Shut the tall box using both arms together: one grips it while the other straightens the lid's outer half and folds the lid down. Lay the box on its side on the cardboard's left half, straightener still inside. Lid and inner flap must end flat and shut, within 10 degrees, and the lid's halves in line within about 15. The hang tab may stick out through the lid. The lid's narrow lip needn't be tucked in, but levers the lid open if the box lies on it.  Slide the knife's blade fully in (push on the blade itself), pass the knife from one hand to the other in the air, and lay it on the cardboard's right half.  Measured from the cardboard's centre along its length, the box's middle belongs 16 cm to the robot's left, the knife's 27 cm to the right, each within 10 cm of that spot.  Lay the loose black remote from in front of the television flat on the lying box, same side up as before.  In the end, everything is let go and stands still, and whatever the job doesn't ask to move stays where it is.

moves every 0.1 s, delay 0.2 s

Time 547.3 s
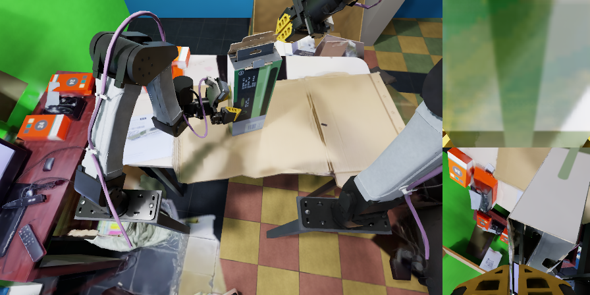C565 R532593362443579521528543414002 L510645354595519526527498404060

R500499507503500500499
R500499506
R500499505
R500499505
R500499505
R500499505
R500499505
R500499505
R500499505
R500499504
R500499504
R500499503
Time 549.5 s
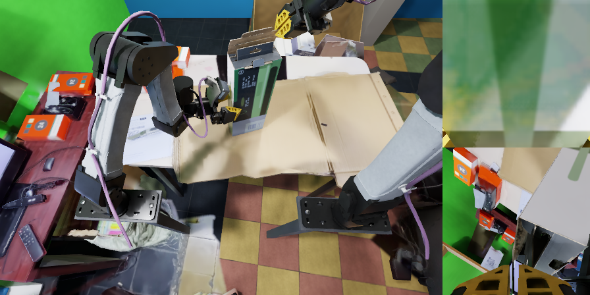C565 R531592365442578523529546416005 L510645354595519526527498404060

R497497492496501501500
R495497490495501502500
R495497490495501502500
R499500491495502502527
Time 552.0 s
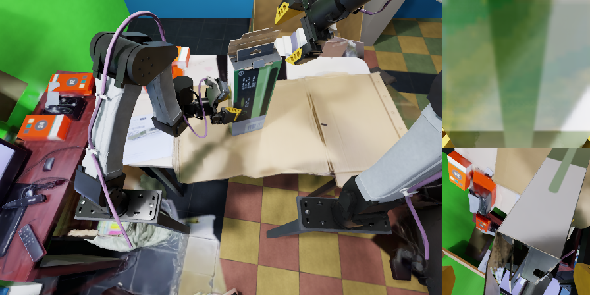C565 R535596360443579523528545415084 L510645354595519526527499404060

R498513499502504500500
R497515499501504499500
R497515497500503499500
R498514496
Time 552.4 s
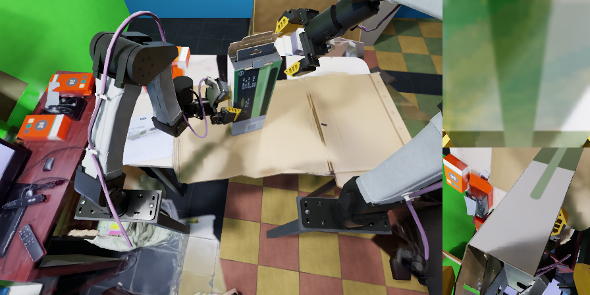C565 R535602357443579525526545415084 L510645354595519526527499404060

R498513496
R499512497
R498508498
R498505500
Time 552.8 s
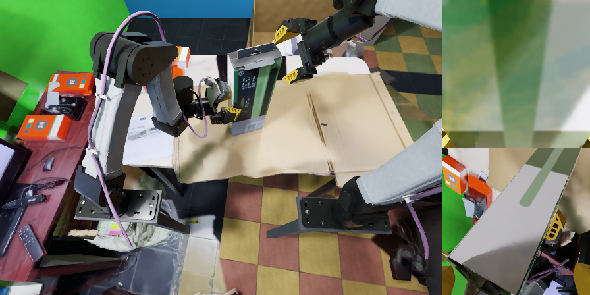C565 R535606356443578526525546415084 L510645354595519526527499404060

R500493502498502498500
R501480504498502498500
R504464503498502498500
R508452502498502498500
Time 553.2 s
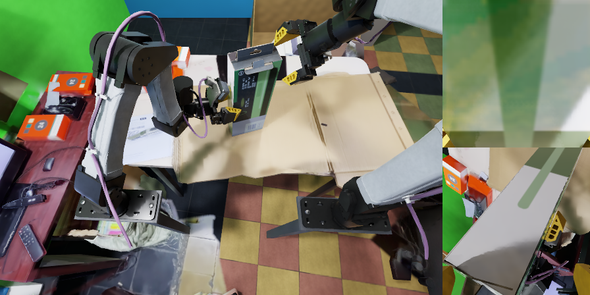C565 R535605356443578526525547415084 L510645354595519526527499404060

R511456491496502498500
R514463481494502498500
R511480479493501498500
R506489483494500498500
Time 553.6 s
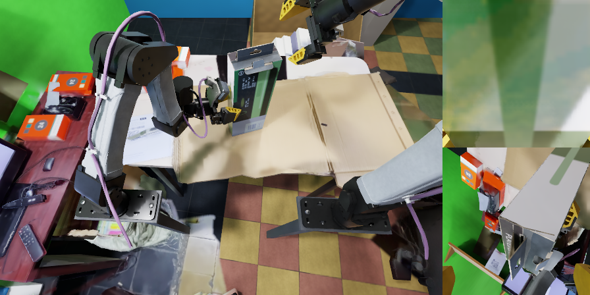C565 R537589358443577530523550417084 L510645354595519526527499404060

R502496490495499499500
R501498495497500499500
R501497497
R501496499
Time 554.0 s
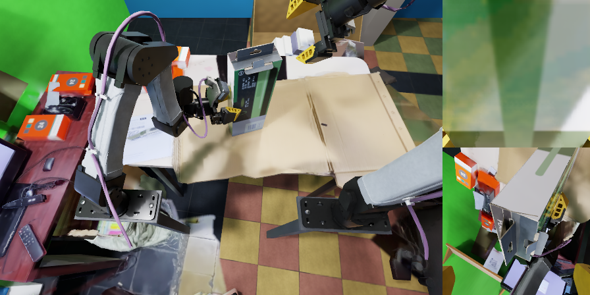C565 R538588354444578527524546415084 L510645354595519526527499404060

R500496499
R500498500
hold
R501502500
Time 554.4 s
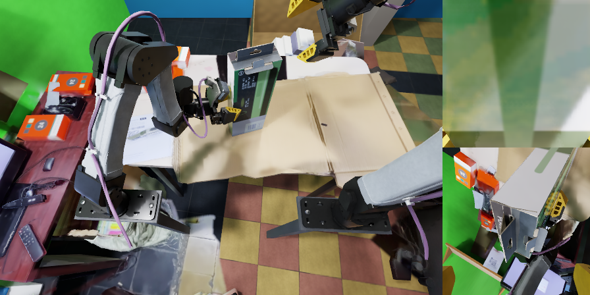C565 R538586354444578527524546415084 L510645354595519526527499404060

R500502500
R500502501
R500502501
R500502501
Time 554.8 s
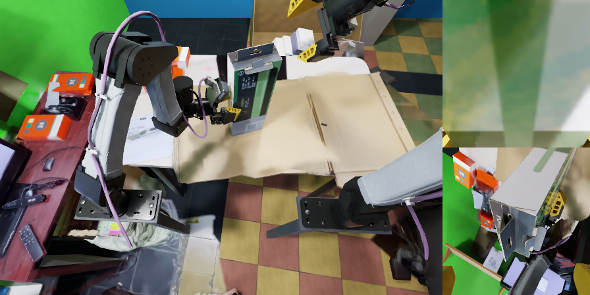C565 R538586353444579526524546414084 L510645354595519526527499404060

R501502501
R501502501
R501502501
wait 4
R504498497501497498500
R507495493503494496500
R518487482508486491500
R527479472513480486500
R533477463517473482494 L500496500
R533476456521468479494 L500493500500500502490
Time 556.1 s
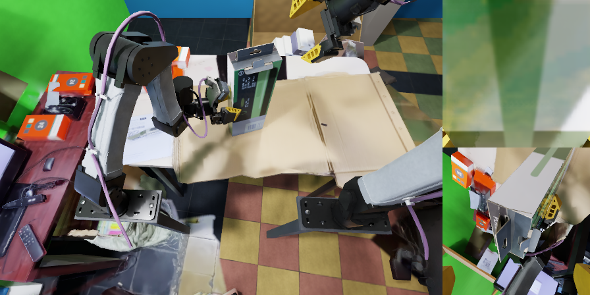C565 R541586352446580525531547417084 L510645354595519526527499404060

R529486455522464477483 L500483500499500504490
R527498456522462476486 L500474500499500506490
R525510458521462475478 L501470499498500512490
R525518460519462474484 L502467500500501517490
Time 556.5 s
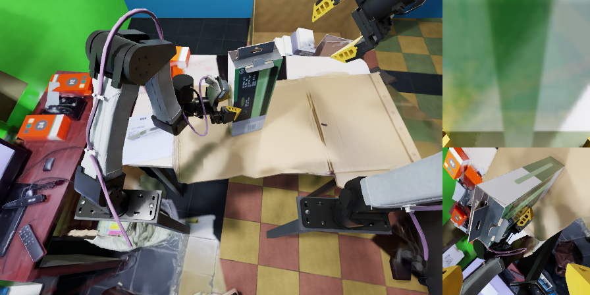C565 R551579342455584529560553440069 L510644354594522525527496404060

R524518463520462474477 L504468503502501524490
R524516466522461474485 L504469505504502529490
R524515468523461474478 L506472510505502532490
R524513471524461474485 L505475512505503534490
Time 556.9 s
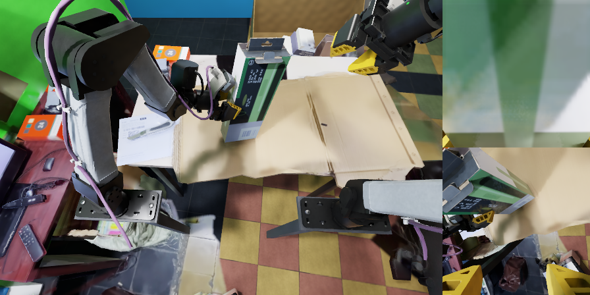C565 R558584327466589531589541479036 L510639350587546517527486405060

R522512476523463475481 L503480512504503536490
R519511480522465477488 L501483512503503538490
R515509485519469480491 L499489511502504539490
R512508489516473483500 L501495511502505538490
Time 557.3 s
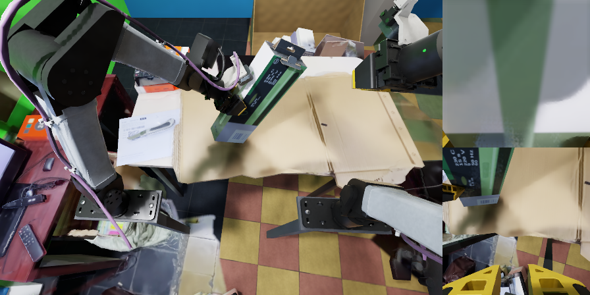C565 R565587318474589538597523511012 L513637349569572511528487405060

R508505494513478487494 L504506513501506537490
R504504497510483491500 L503513511500506538490
R500502500507488495500 L501518510499506536490
R498501502506491498500 L499519510500506534490
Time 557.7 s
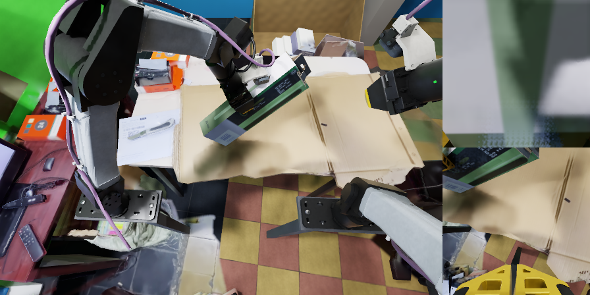C565 R569590313479587544594505534000 L515640349537593502530490405060

R497500503505494500500 L496519510501505526490
R496500503504496501500 L495520510502504521490
R496500503504496501500 L493520510504503514490
R495500502503497502500 L495522511505503509490
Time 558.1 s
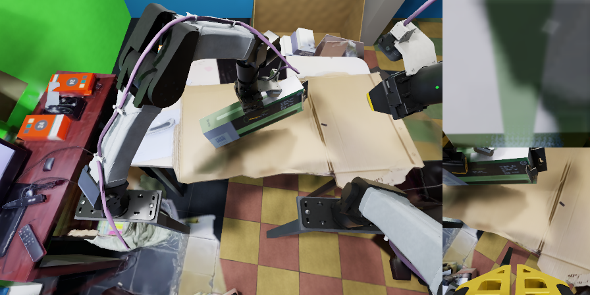C565 R570590313480587545592501540000 L519651350509599495528493404060

R496499502503497501500 L494523511505503506490
R497499502502498501500 L494527511505503505490
R499500501 L493529511504503505490
R499500501 L492531511504503505490
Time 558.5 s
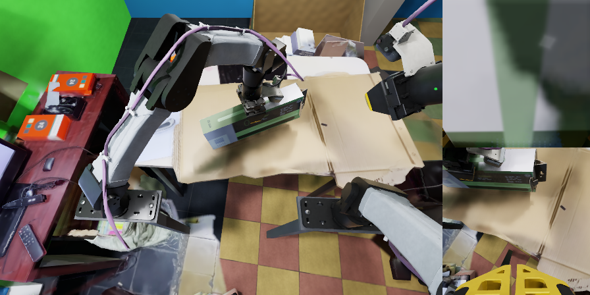C565 R569590313478586546591500542000 L520654349503600496527495404060

L490531511503503505490
L490529510503503505490
L490525510503503505490
L490521510503503505490
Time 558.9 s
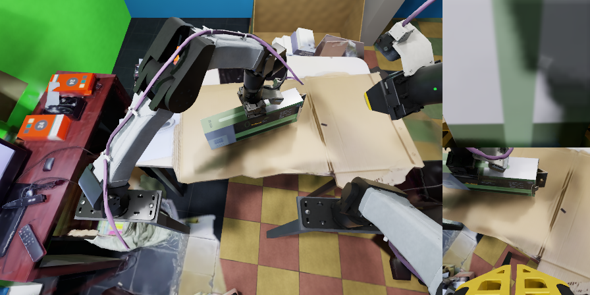C565 R569590313478586547590500543000 L520658350503600496528496404060

L490517510504503504490
L491514510504503504490
L492512510504503503490
L491512510504503503490
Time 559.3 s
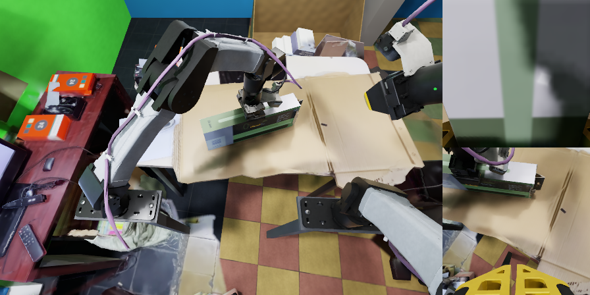C565 R569590313478586547590500543000 L520660350502600496528496404060

L491511509503503503490
L492509509503503503490
L494506508503502502490
L495506507502502502490
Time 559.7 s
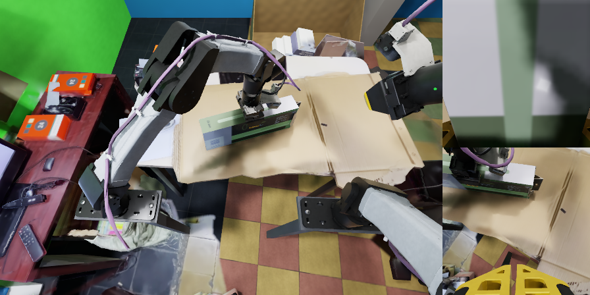C565 R569590313478586547590500543000 L519662350500600496528497404060

L497502504502502502516
L500499500502503502516
L499498500502502502525
L500495499501502501514
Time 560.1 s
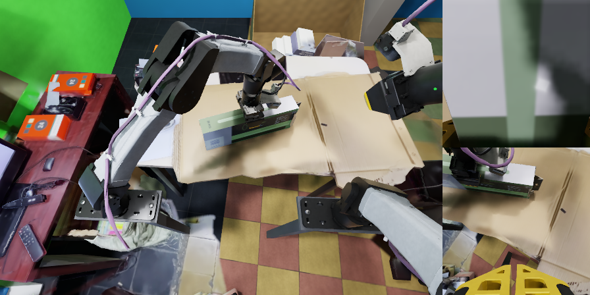C565 R569590313478586547590500543000 L519662350500600497527497404068

L500487498501502501507
L499480497
L498461497
L498443497
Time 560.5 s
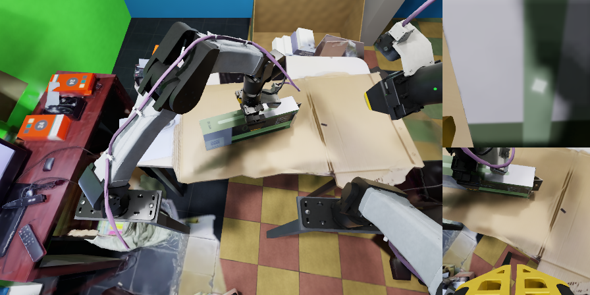C565 R569590313478586547590500543000 L519662351500600499527499404087

L474437500500500502500
L454432505501498501500
L427440508501497502494
L410454508500496504494
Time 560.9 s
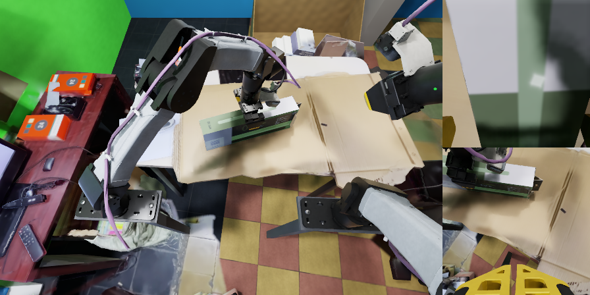C565 R569590313478586547590500543000 L516657350498600497528497404087

L408472506500497505493
L414482506501498504500
L423493507502500503495
L429499510503501502500
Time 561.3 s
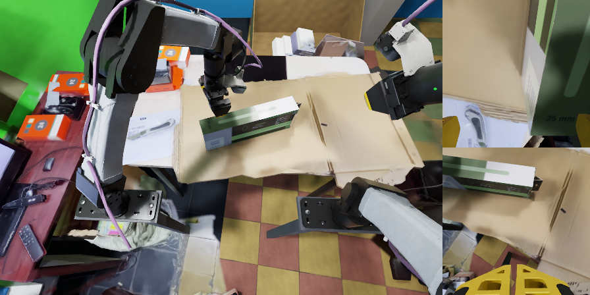C565 R569590313478586547590500543000 L486649354493600493537496407080

L433511512504502502500
L435519513505502502500
L442522513505502502495
L447525514505503502495
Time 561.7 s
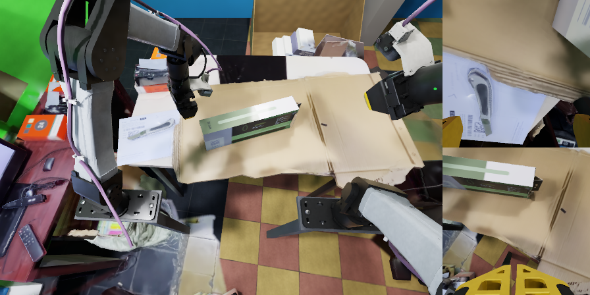C565 R569590313478586547590500543000 L457656355490599489544494410077

L458524512504503502500
L464525506501504503500
L476517502500504503500
L485510502500504502500
